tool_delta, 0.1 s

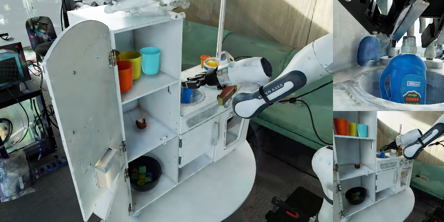R 84 525 1034, -76 40 51, 56 0 83, 44. Camera 589, 0 54 84, 100 0 0

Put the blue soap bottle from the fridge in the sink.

R502501491500500500540
